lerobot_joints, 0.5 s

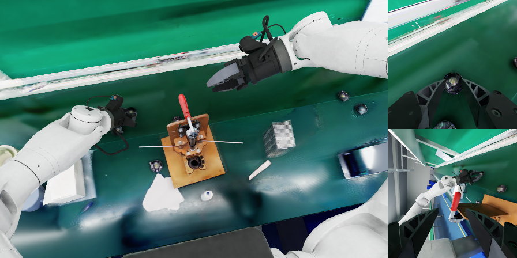R joints 33 -46 -72 -86 132 39 62, 406 -121 330, -7 93 -37, 21 -35 -91, 57. L joints 34 -49 1 -72 -70 23 -1, 536 149 21, 47 -35 -81, -60 -80 0, 42. Camera 102 -6 888, 35 -7 -93, -20 -98 0
{"right_j1.pos": 32.9, "right_j2.pos": -45.7, "right_j3.pos": -71.7, "right_j4.pos": -86.2, "right_j5.pos": 131.8, "right_j6.pos": 38.9, "right_j7.pos": 61.7, "right_grip.pos": 64, "left_j1.pos": 34.0, "left_j2.pos": -48.8, "left_j3.pos": 0.9, "left_j4.pos": -71.6, "left_j5.pos": -70.5, "left_j6.pos": 23.4, "left_j7.pos": -1.1, "left_grip.pos": 46}

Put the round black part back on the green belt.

{"right_j1.pos": 32.9, "right_j2.pos": -45.7, "right_j3.pos": -71.7, "right_j4.pos": -86.2, "right_j5.pos": 131.8, "right_j6.pos": 38.9, "right_j7.pos": 61.7, "right_grip.pos": 64, "left_j1.pos": 34.6, "left_j2.pos": -49.7, "left_j3.pos": 1.3, "left_j4.pos": -69.8, "left_j5.pos": -70.0, "left_j6.pos": 22.4, "left_j7.pos": -1.7, "left_grip.pos": 34}
